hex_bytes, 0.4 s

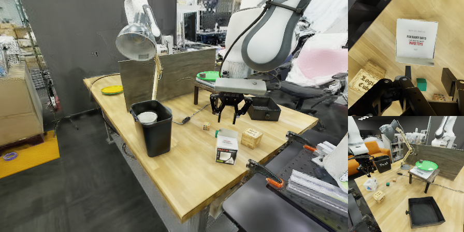R 188 327 540, -2 100 1, -97 -2 25, 48. Camera 479, -1 50 87, 100 2 0

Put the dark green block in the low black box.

5B186F9AD8008007FD3B4
